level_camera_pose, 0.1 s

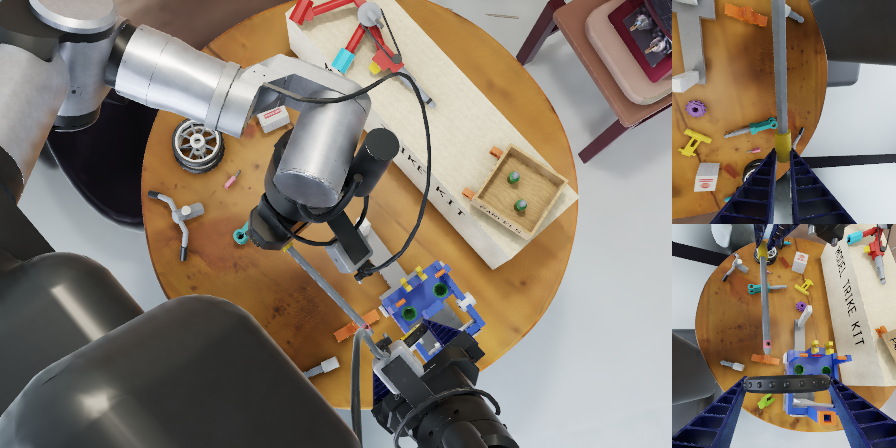R 81 1075 21, -34 74 58, 75 -16 64, 80. L -74 1100 165, -20 95 -24, -68 -31 -66, 15. Camera 1312, 0 99 16, 100 0 0
R520769255466574558575484564080 L482775291480595476432469434015

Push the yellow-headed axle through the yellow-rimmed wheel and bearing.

R519770256466574558574483565040 L484773292480595476431469434000
